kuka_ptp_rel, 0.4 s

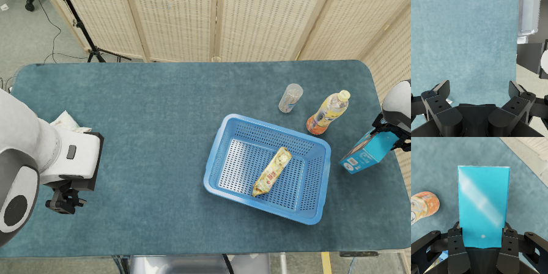R joints -11 17 -14 -116 5 132 -30, 537 -501 171, 0 0 -100, -69 -73 0, 44. L joints 0 -41 1 -153 0 111 44, 329 258 317, 0 -1 -100, -100 -3 0, 85. Camera 225 7 860, 38 1 -93, 7 -100 2

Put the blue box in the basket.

R: PTP_REL {A1 0.79, A2 -4.77, A3 0.30, A4 -1.16, A5 -1.84, A6 -3.36, A7 -4.31}
R: GRIP(28.1)
